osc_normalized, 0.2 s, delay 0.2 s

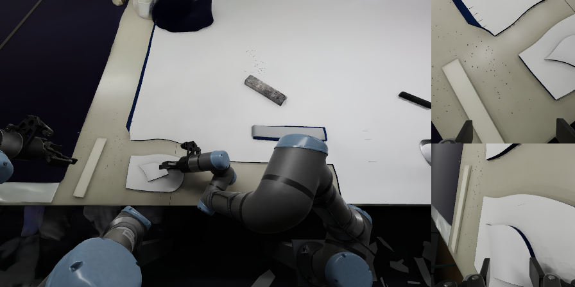R 378 247 51, 5 86 -51, 16 -51 -85, 45. L 360 549 252, 21 -15 -97, -58 -82 0, 88. Camera 121 1 875, 42 1 -91, 1 -100 -1

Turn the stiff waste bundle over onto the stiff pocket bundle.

[0.035, -0.100, 0.115, 0.000, 0.000, 0.000, -0.06, 0.000, 0.000, 0.000, 0.000, 0.000, 0.000, -1.00]
